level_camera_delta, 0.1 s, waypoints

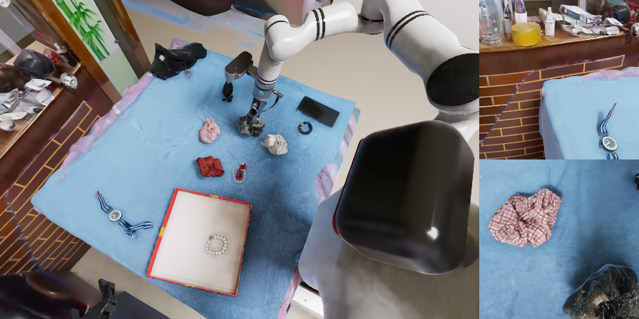R 53 653 436, -11 99 0, 58 7 81, 35. L -300 524 -84, -61 57 54, 66 -1 75, 64. Camera 756, 0 92 40, 100 0 0

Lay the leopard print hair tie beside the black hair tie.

R547500524500493500493
